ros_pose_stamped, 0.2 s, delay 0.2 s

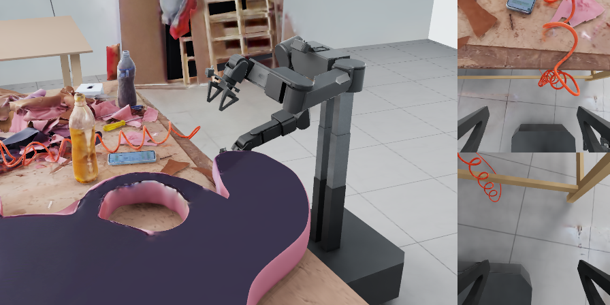R 418 -254 -361, 55 -6 -83, 7 -99 12, 99. L 641 96 146, 57 0 -82, 0 -100 0, 99. Base. Camera 1507 1885 892, -41 -80 -43, -89 46 0
right_pose: {position: {x: 0.4181, y: -0.2535, z: -0.3606}, orientation: {x: 0.955, y: 0.050, z: 0.288, w: 0.046}}
right_gripper: {position: 0.0992}
left_pose: {position: {x: 0.6406, y: 0.0958, z: 0.1461}, orientation: {x: 0.954, y: 0.002, z: 0.301, w: 0.001}}
left_gripper: {position: 0.0993}
base: {forward: 0.0000, left: 0.0000, turn_left: 0.000}

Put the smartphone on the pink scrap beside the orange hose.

right_pose: {position: {x: 0.4181, y: -0.2534, z: -0.3606}, orientation: {x: 0.955, y: 0.050, z: 0.288, w: 0.045}}
left_pose: {position: {x: 0.6407, y: 0.0958, z: 0.1463}, orientation: {x: 0.954, y: 0.002, z: 0.301, w: 0.001}}
base: {forward: 0.0198, left: -0.0029, turn_left: 0.000}
